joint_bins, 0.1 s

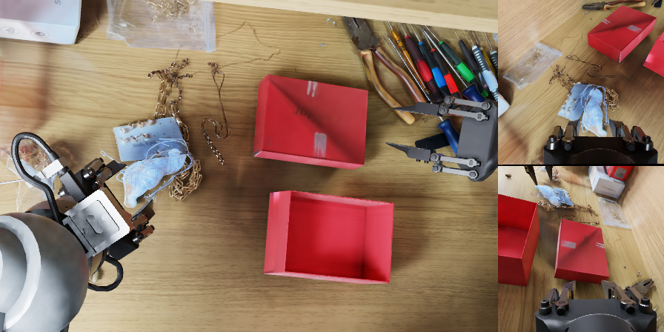R joints 102 -51 -146 102 -10 8 -67, 377 -185 57, 28 68 -68, 94 -7 32, 42. L joints 92 -80 -30 -125 43 34 58, 291 124 40, 44 -38 -81, -76 -64 -11, 48. Camera 136 210 859, 21 -25 -94, 1 -97 26

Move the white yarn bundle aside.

128 128 128 128 128 128 128 123 127 127 129 130 128 128 127 135
